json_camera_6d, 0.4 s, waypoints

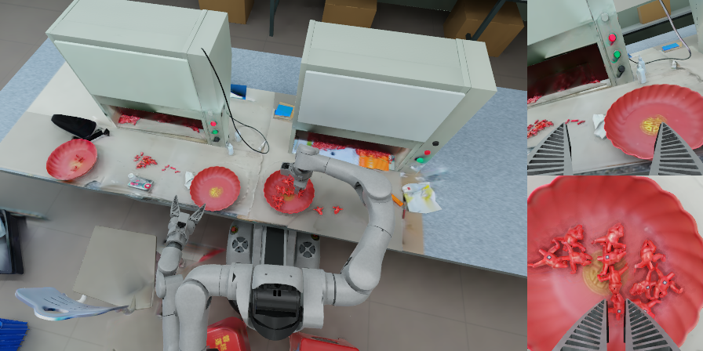R 166 75 1412, 0 47 88, 34 -83 45, 21. L -326 117 1271, 4 -63 78, 94 29 19, 119. Camera 1321, 0 -48 -88
{"right": {"position": [0.166, 0.075, 1.412], "rotation": [-0.941, -0.298, 0.158, 0.337, -0.829, 0.447], "gripper": 0.021}, "left": {"position": [-0.326, 0.117, 1.271], "rotation": [0.343, -0.720, -0.603, 0.938, 0.292, 0.186], "gripper": 0.119}}

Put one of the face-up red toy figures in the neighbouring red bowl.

{"right": {"position": [0.165, 0.080, 1.420], "rotation": [-0.942, -0.297, 0.156, 0.336, -0.828, 0.449], "gripper": 0.022}, "left": {"position": [-0.326, 0.117, 1.271], "rotation": [0.343, -0.720, -0.603, 0.938, 0.292, 0.186], "gripper": 0.119}}
